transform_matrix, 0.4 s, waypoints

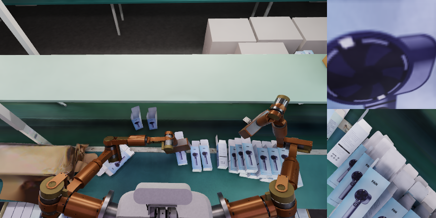R 398 -435 381, 28 0 -96, 60 -78 18, 84. L 369 -89 102, 1 -27 -96, 10 -96 27, 57. Camera -95 -16 1311, 55 3 -83, 2 -100 -2
right matrix: 0.744 0.604 0.285 0.398 0.631 -0.776 -0.001 -0.435 0.220 0.180 -0.959 0.381; gripper: 0.084
left matrix: 0.994 0.104 0.010 0.369 0.103 -0.957 -0.273 -0.089 -0.019 0.272 -0.962 0.102; gripper: 0.057

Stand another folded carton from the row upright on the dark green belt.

right matrix: 0.745 0.603 0.286 0.398 0.630 -0.777 -0.002 -0.435 0.221 0.181 -0.958 0.381
left matrix: 0.934 -0.032 0.355 0.429 0.063 -0.965 -0.255 -0.066 0.351 0.261 -0.900 0.112; gripper: 0.054
